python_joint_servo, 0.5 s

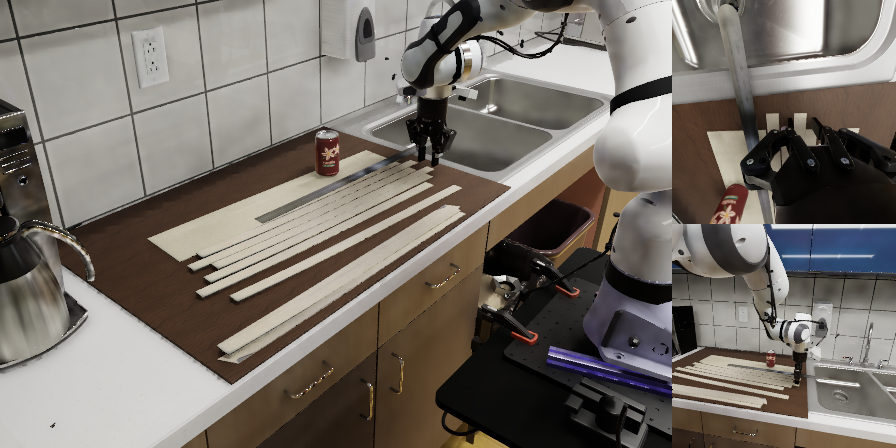R joints -32 40 4 -96 -4 136 -112, 599 -317 223, 0 0 -100, -99 10 0, 38. Camera -171 959 881, 56 -67 -50, -77 -64 0
arm.servo_j([-0.552, 0.699, 0.075, -1.678, -0.067, 2.366, -1.952])
arm.gripper.move(0.038)

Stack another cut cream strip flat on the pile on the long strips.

arm.servo_j([-0.549, 0.717, 0.072, -1.681, -0.062, 2.388, -1.952])
